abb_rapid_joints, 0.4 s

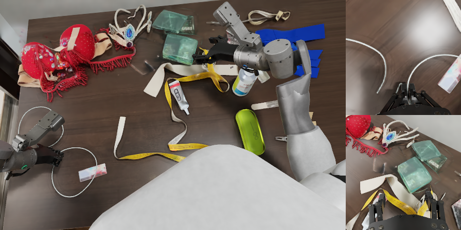R joints -7 16 22 -115 -10 54 48, 465 -322 183, 77 22 -59, 28 -96 0, 72. L joints -50 49 67 -85 -21 48 -48, 454 205 44, 14 -31 -94, -90 -44 1, 5. Camera 100 15 874, 31 -19 -93, -53 -85 0
T_ROB_R: MoveAbsJ [-6.8,16.1,22.4,-115.4,-10.2,54.1,48.0], vmax, fine, tool0;
T_ROB_R: g_MoveTo 72.4;
T_ROB_L: MoveAbsJ [-49.6,48.5,67.0,-85.1,-20.5,47.6,-48.1], vmax, fine, tool0;
T_ROB_L: g_MoveTo 5.2;

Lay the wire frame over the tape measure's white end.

T_ROB_L: MoveAbsJ [-52.3,49.8,66.0,-90.0,-21.3,52.4,-49.5], vmax, fine, tool0;
T_ROB_L: g_MoveTo 0.0;
